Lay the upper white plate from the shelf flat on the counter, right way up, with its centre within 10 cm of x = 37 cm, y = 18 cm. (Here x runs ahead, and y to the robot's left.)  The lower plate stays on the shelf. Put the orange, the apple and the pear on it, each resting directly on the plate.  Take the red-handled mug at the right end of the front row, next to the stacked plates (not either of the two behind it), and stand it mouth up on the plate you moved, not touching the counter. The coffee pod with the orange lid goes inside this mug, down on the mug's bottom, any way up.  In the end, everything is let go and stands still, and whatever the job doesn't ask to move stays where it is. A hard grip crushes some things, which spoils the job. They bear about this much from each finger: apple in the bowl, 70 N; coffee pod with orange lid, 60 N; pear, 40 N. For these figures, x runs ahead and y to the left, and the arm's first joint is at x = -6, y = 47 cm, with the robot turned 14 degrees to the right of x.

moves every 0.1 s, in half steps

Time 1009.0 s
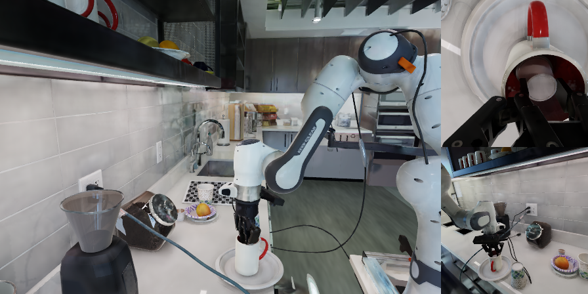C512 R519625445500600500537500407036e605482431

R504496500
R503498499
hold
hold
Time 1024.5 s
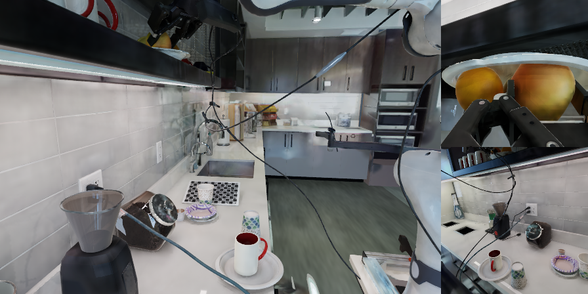C512 R458471429437563545444502417062e614465392

R502494489499498506490
R502494489499498506490
R502494489499498506490
R502494489
R502494489
R502494489
R502494489
R502494489
R502494489
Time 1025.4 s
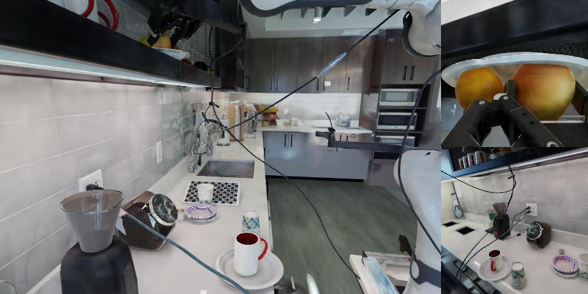C512 R458471429436563545444502417062e614465392

R502494489497498505516
R502494489497498505516
R502494489497498505516
R503488488499498506510
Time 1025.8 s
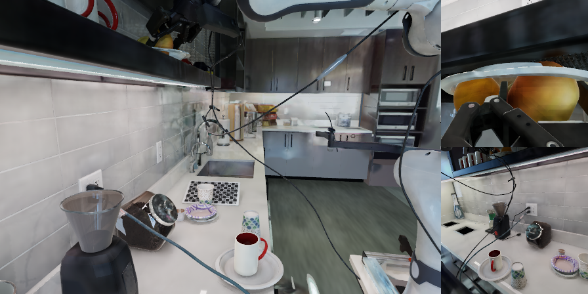C512 R458474429437564545444502417076e614465392

R504470489499498506500
R507468488
R508470491
R508474493
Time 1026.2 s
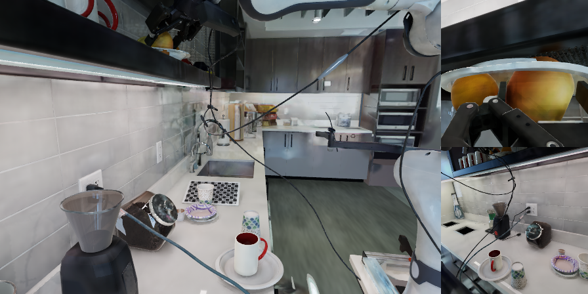C512 R458472427435562544444500417078e615465392

R505482499
R503492499
hold
hold
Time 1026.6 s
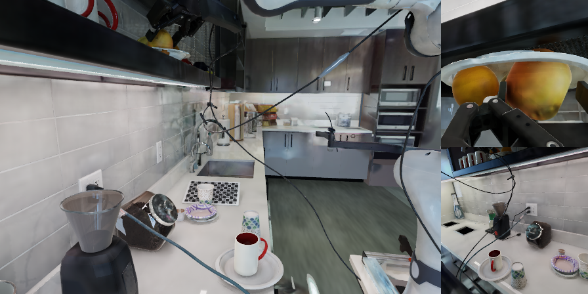C512 R458470427434561543445499417078e616465393

R517490491
R532474481
R572456468
R606446457
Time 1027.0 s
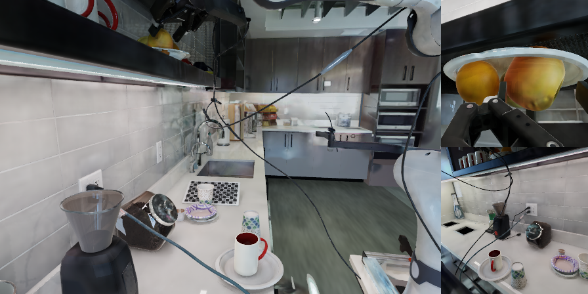C512 R463466424435562545444501417078e619465393

R633458462
R649478466
R634502476
R614516483
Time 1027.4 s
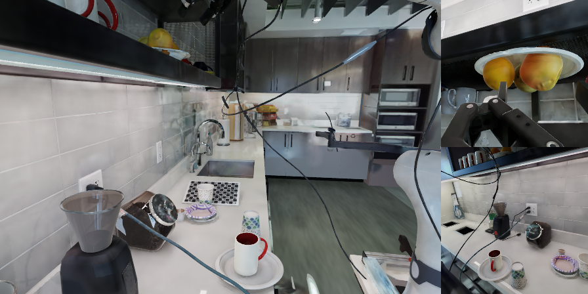C512 R481459420435562545444501417078e633466398

R574524488
R543526493
R521524496
R508520498
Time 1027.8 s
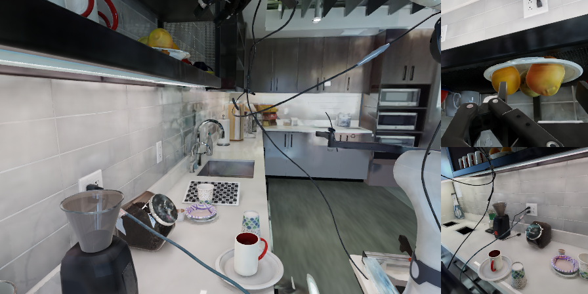C512 R488460419435562543445500417078e641467401

R504516498
R504512498
R504510500
R505504503
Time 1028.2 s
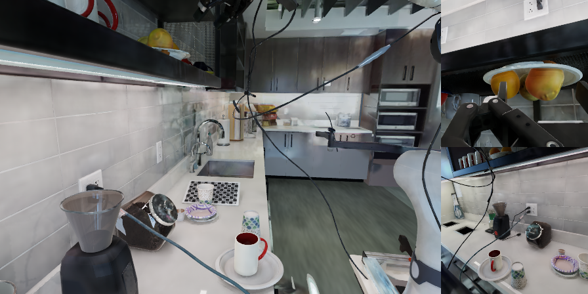C512 R488462418435562544444500417078e641467401

R504502505
hold
hold
hold
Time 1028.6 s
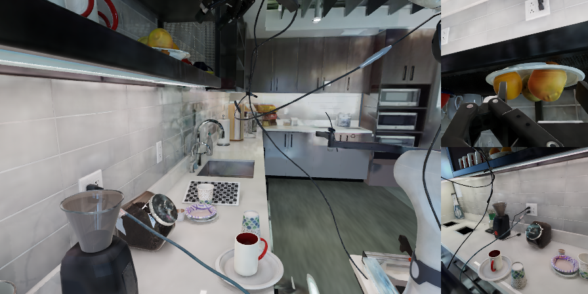C512 R489462419435562544444500417078e642467401

R497498498
R497498498
R496498500
R496498500
R496498500
R496498500
R496500500
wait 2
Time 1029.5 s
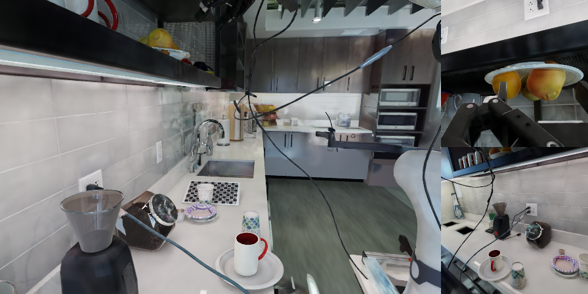C512 R488462418435562544444500417078e642467401

hold
hold
hold
hold
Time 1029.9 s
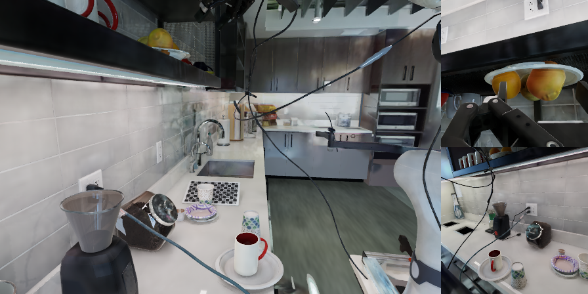C512 R488462418435562544444500417078e642467401

hold
hold
hold
hold
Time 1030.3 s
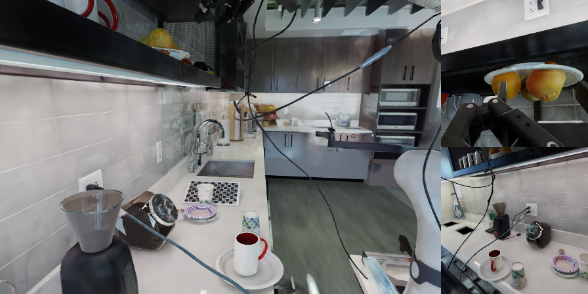C512 R488462418435562544444500417078e642467400

done
